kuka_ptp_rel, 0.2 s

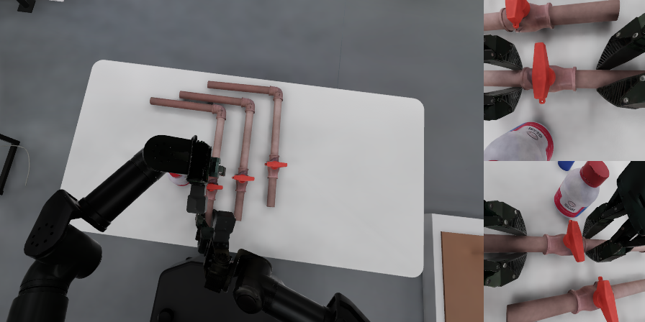R joints -26 -26 71 -108 -84 7 -63, 378 67 19, 57 27 -77, 3 -95 -31, 25. L joints -63 18 -70 -56 -51 -51 -65, 508 70 24, 9 -6 -99, -2 100 -6, 26. Camera 358 -42 964, 20 3 -98, 14 -99 0

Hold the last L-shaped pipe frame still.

R: PTP_REL {A1 0.19, A2 0.01, A3 0.12, A4 -0.16, A5 0.17, A6 -0.10, A7 -0.14}
R: GRIP(0.0)
L: PTP_REL {A1 -0.10, A2 0.00, A3 -0.18, A4 -0.01, A5 0.12, A6 0.01, A7 0.03}
L: GRIP(0.0)
